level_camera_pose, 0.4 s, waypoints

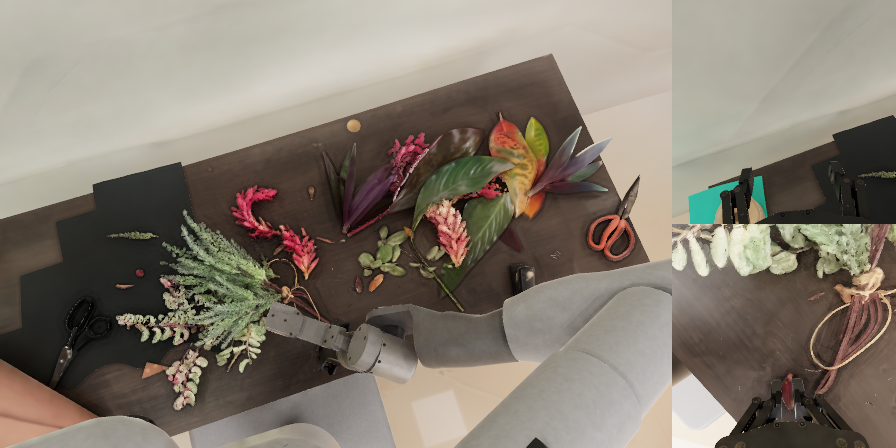R -22 1003 64, -33 94 11, 32 0 95, 11. L -560 768 210, -5 56 83, 100 3 4, 72. Camera 1018, 0 96 27, 100 0 0
R495751266467594511532500595011 L360692303495556583600503504072

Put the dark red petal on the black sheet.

R493745270467594511532500595006
